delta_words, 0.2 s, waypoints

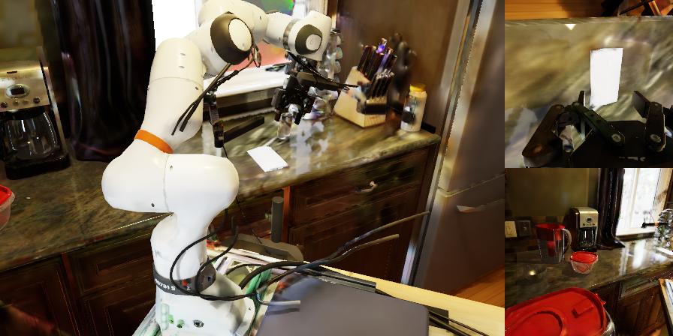R 111 573 1324, -28 95 -13, -88 -31 -37, 70. Camera 708, 0 49 87, 100 0 0

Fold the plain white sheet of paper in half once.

R left 1 away 1 ccw 1 close 1
